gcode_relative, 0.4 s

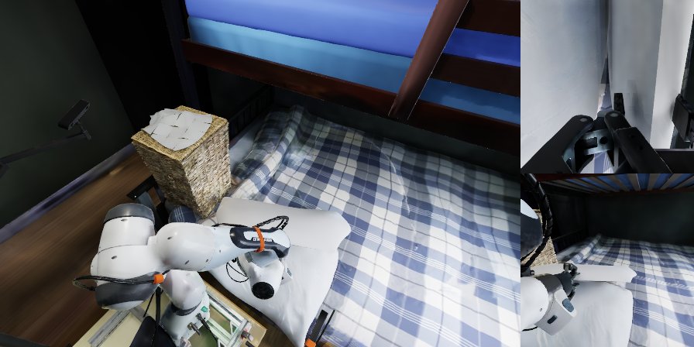R 379 -200 291, 79 26 -55, 54 13 83, 44. Camera -107 -417 1258, 58 38 -72, 56 -83 0

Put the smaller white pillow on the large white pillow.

G91 G1 X0.6 Y-0.5 Z0.1 A0.1 B0.0 C-0.2 S0.2
